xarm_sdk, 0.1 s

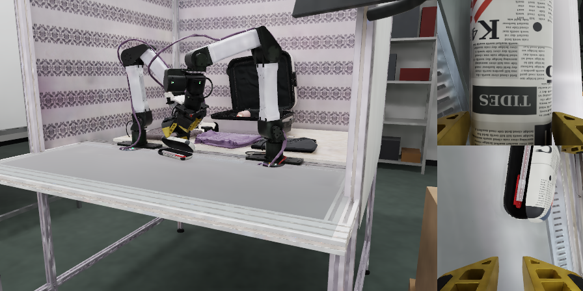R -183 -59 128, 24 33 -91, 97 -16 20, 16. L -83 75 57, -77 -22 -60, -63 19 75, 60. Camera -1213 -687 312, 88 44 -20, 45 -89 0
right.set_servo_cartesian([-182.9, -58.7, 127.7, 167.6, -21.2, 84.9])
right.set_gripper_position(149)
left.set_servo_cartesian([-83.5, 75.4, 57.2, 128.4, -16.4, -86.7])
left.set_gripper_position(550)

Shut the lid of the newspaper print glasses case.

right.set_servo_cartesian([-168.4, -85.1, 140.1, 179.0, -19.8, 82.6])
right.set_gripper_position(155)
left.set_servo_cartesian([-83.3, 68.6, 50.3, 138.0, -20.3, -88.2])
left.set_gripper_position(496)
